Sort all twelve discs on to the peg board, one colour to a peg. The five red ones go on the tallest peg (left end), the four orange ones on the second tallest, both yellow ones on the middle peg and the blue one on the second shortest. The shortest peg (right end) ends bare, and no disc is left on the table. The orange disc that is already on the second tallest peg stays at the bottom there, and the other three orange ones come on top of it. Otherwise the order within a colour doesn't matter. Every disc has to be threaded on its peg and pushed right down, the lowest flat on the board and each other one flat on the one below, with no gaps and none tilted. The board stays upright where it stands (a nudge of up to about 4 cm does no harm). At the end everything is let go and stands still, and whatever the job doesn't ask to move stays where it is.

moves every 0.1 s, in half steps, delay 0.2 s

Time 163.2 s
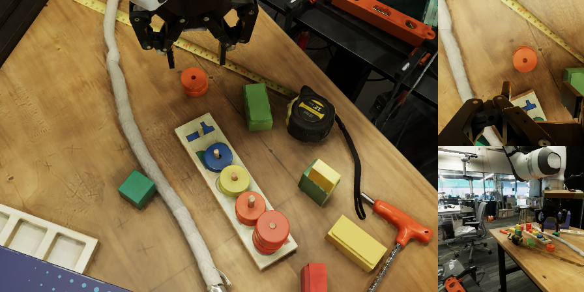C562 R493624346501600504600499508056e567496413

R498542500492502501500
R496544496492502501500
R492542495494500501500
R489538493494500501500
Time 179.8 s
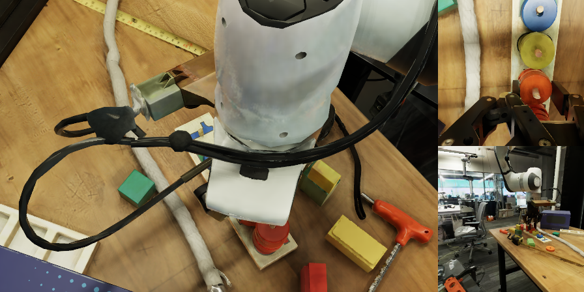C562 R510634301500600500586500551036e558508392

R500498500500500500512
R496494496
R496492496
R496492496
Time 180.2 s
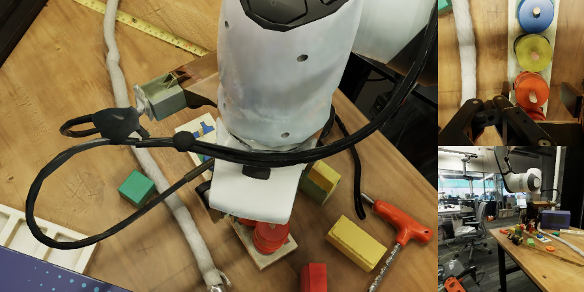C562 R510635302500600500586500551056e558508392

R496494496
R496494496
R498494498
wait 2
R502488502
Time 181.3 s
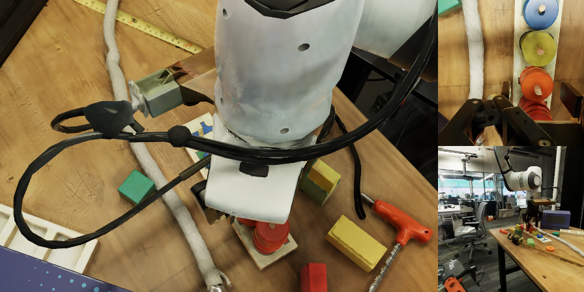C562 R509631300499600499586501551056e559507393

R482468585500524496500
R481488601501524494500
R484498607501526494500
R486500603500524496500
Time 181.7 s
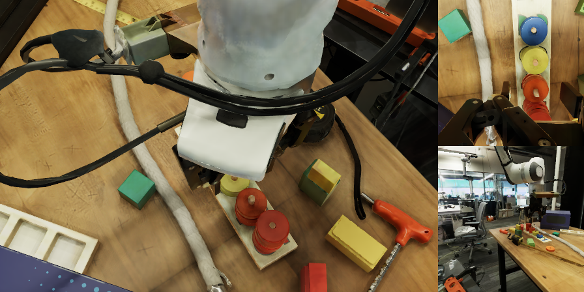C562 R505623307498600500591502542056e561503398

R487500601498526496500
R485498597496526498500
R483498593496526500500
R483498593496526500500
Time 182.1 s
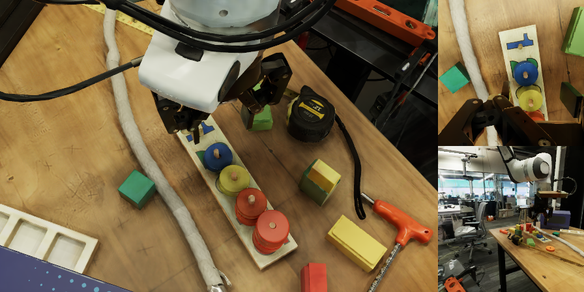C562 R500623321500600502595500531056e563500404

R483498595494526499500
R484498591494524499500
R484514589494524499500
R486526581496524500500
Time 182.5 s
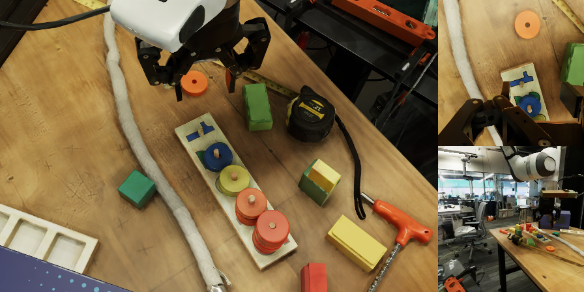C562 R495623335500600502598500518056e565497409

R489536571496522500500
R498528546496514500500
R504534524496508500500
R507536509494504499500
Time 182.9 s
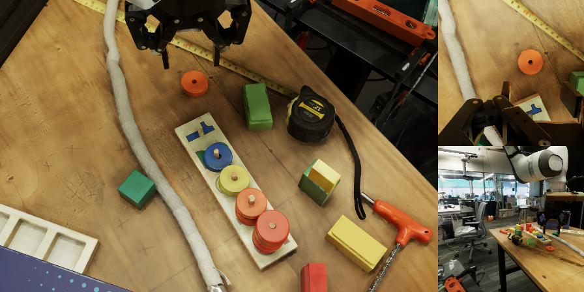C562 R491626347500600502600500508056e566496413

R508540501
R506544501
R502542500
R502536498
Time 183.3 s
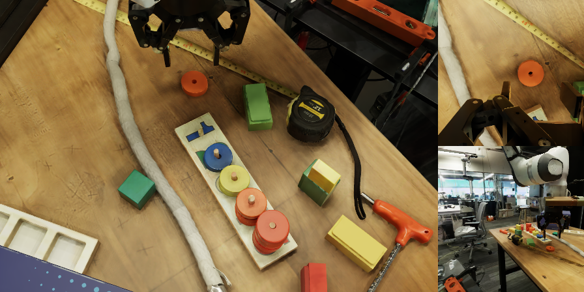C562 R491630350500600501600500506056e565496413

R500532498
R500530498
R500530498
R500530498
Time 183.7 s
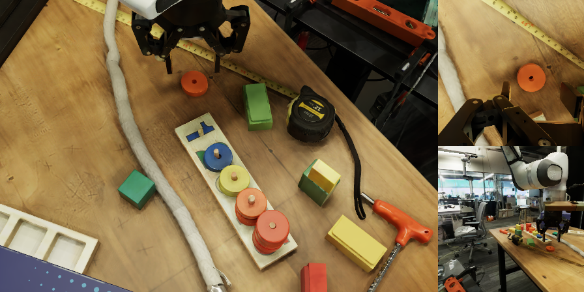C562 R491634350500600501600500505056e563497411

R500526498
R500520498
R502516498
R500512498
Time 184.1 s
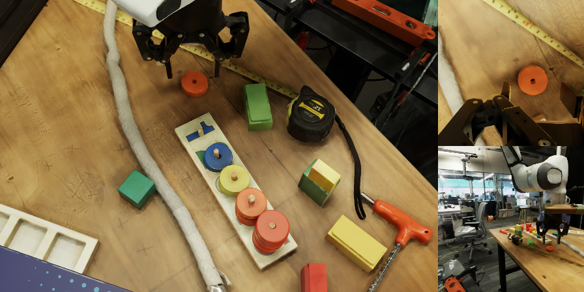C562 R491636350500600501600500505056e562498410

R500512498
R502510500
R502508500
R502504500
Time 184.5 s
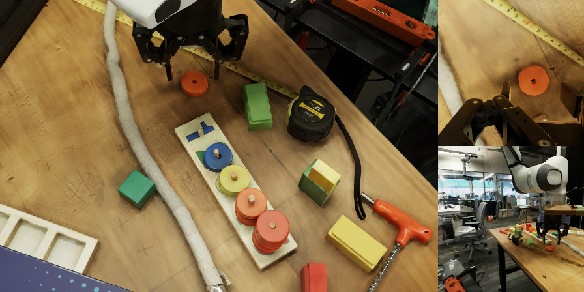C562 R491637349500600500600500504056e561498410

hold
hold
hold
hold
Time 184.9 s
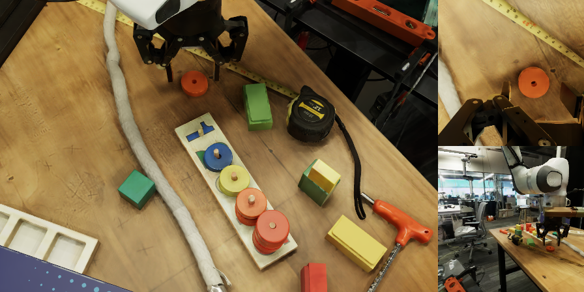C562 R491638350500600500600500505056e561499409

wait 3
R500506502502508500500
R502514502502516500500
R502520502502516500500
R502526500500514500500
R500524500500510500500
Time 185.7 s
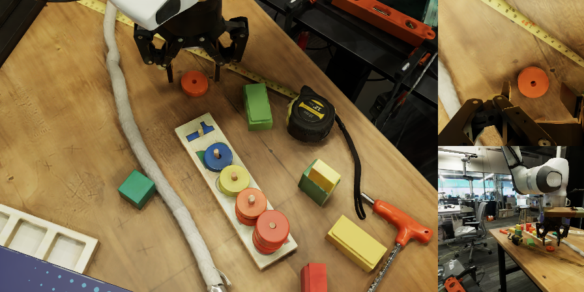C562 R492638350500600500600500503056e561499409

R500520500502508500500
R498514500502508500500
R498508500502506500500
R498504498502506502500
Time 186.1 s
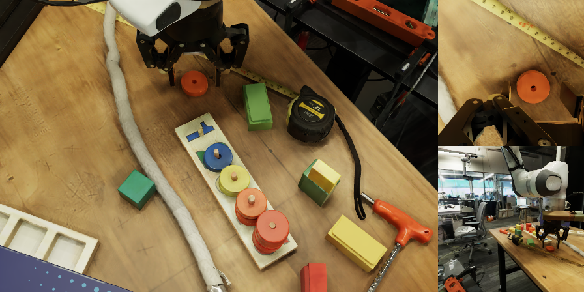C562 R492641350501600499600499501056e560499408

R496504498502506502500
R498504498502506502500
R498504500
R498504500502502500489
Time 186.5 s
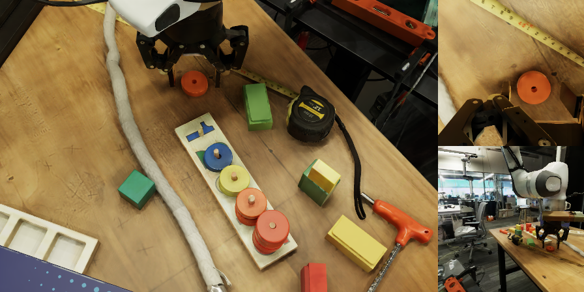C562 R492642350500600499600500499056e559500408

R498502500502500500489
R498500500502500500492
hold
R496498500
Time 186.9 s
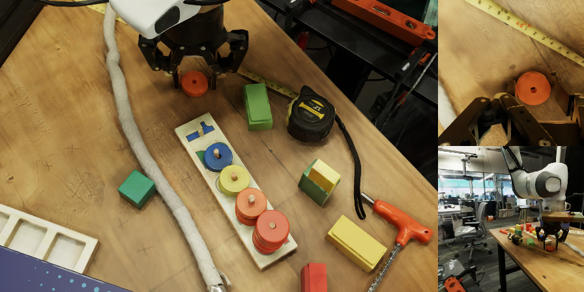C562 R492642350501600500600499498045e559500408

R496498500
hold
hold
hold
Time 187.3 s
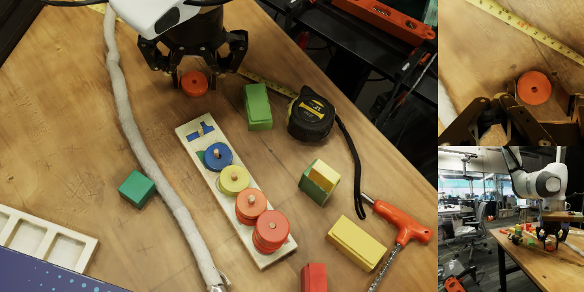C562 R492642349500600500600500497045e559500408

hold
R502500502500500500473
R502500502500500500473
R502500502500500500476
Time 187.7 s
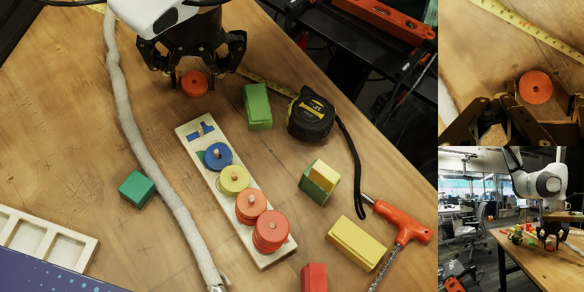C562 R491642349500600500600500497044e559500408

R502500502500500500483
R502500502500500500483
R502500502500500500483
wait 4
R504492502
R506486505
R506476505
R506468505
R504450502
R504436502
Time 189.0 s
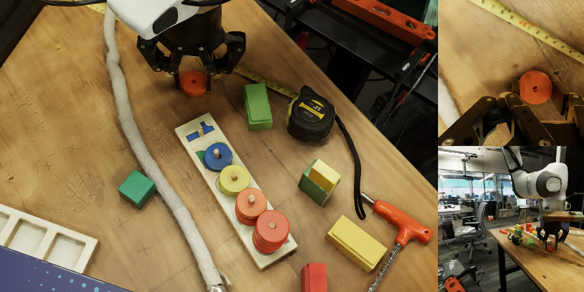C562 R491642349500600500600500497036e559500408

R504412496500490500490
R507394491500482500490
R518412461500474500490
R530436438500470500490
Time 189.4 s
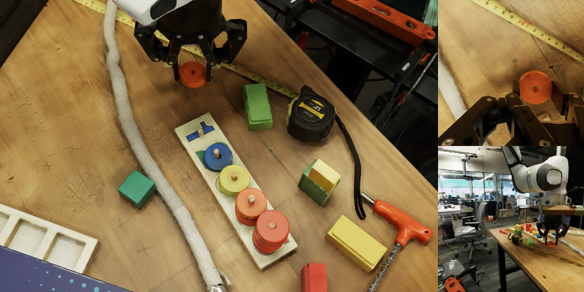C562 R491635349500600500600500499036e562498410

R535464423500468498490
R538484415500468498490
R534494411500468498490
R528500412500468498490
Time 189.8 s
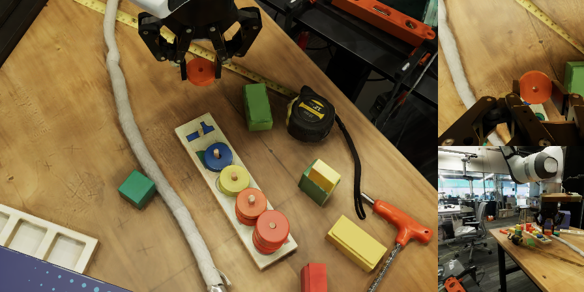C562 R495625341499600500599501511036e567496412

R527502408500468496490
R525502406502468496490
R523502406502468496490
R525502404500468496490
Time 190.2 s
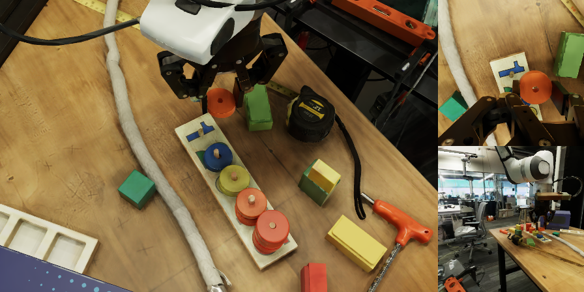C562 R501625329499600500597501525036e566497408

R525502404500470496490
R522502412500472498490
R514500431500476498490
R512500441500480496490
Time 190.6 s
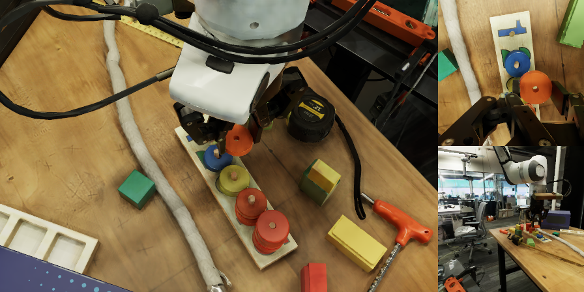C562 R506625316499600500593501537036e564500402

R509500451500482496490
R508500455500484496490
R508500459500484498490
R507500463500486498490
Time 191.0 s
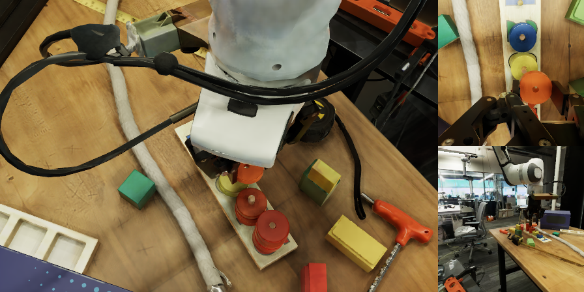C562 R508625308499600500589501545036e562502398

R507498467500488498490
R507504472500490496490
R504508478500492496490
R504514482500494496490
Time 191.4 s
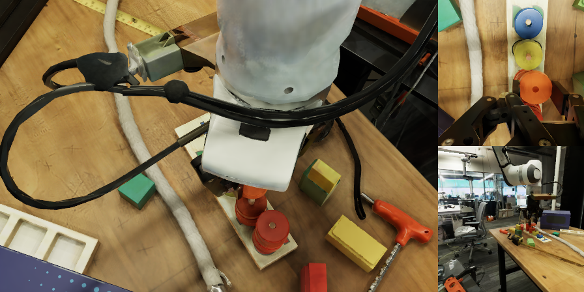C562 R509626304499600500588501548036e561504396

R501512484500494496490
R501508484500494498490
R501502484500494498490
R501498486
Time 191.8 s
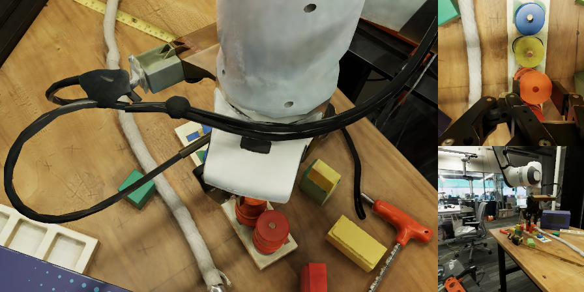C562 R510628303499600500587500549036e561505395

R501496486
R501496488
R501498490
R501500494
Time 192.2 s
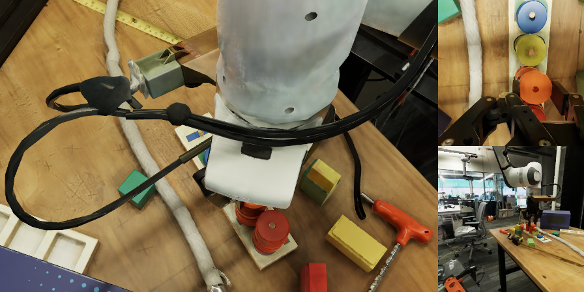C562 R510628302499600500587501550036e560505394

hold
hold
hold
hold
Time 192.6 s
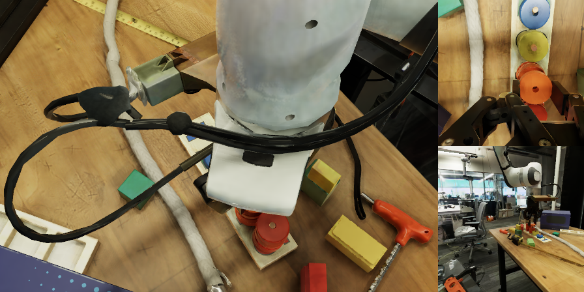C562 R510628301500600500586500551036e560506394

hold
hold
hold
hold
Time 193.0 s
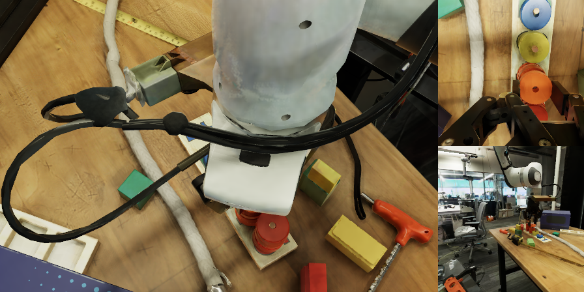C562 R510628301500600500586500551036e559506394

R502500500
R504502500
R504504500
R504504500
R502506500
R502506502
R502506502
R502506500
R502506500
R502504500
R500504500
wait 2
R500502500
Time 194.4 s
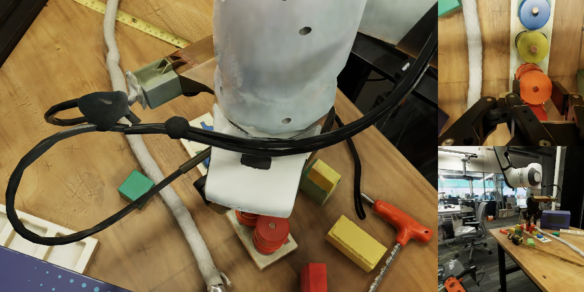C562 R510629301501600501586499551036e559506393

hold
R500504500
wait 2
R498504498
R498504498
R498506498
R500510500
R500514500
R498516500
